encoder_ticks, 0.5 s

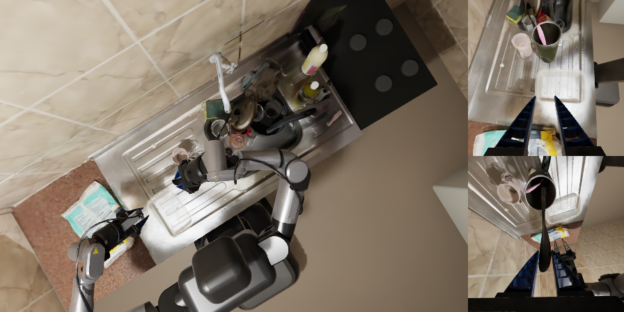R joints -96 -67 54 -101 61 -71 -102, 373 1 345, 7 62 -78, -97 23 9, 25. L joints -73 101 -63 -111 -46 -63 -30, 338 214 225, 9 -57 -82, -99 -15 -1, 35. Camera 312 -216 1423, 3 -2 -100, -51 -86 0
961,1283,2661,895,2747,1236,885,25,1216,3192,1332,787,1523,1336,1711,35

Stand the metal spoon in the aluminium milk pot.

1128,1312,2703,838,2814,1376,768,0,1225,3196,1327,796,1528,1339,1714,35
